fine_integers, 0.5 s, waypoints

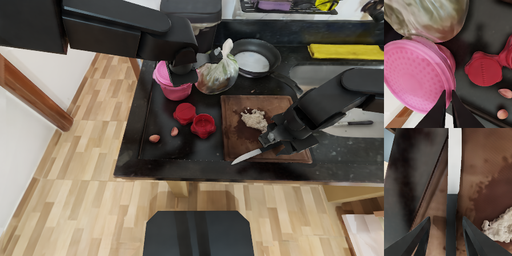R 413 -205 35, -7 15 -99, 92 39 0, 43. L 591 61 111, 31 7 -95, -91 -26 -32, 8. Base. Camera 217 26 479, 50 1 -86, 0 -100 -1
41335,-20546,3472,-16528,-25025,-1368,4284,59059,6078,11116,-22971,17335,-3100,757,0,0,0

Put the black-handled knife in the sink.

41786,-20390,3212,-16617,-25023,-1165,4392,58973,6429,10354,-22793,17273,-2993,0,0,0,4
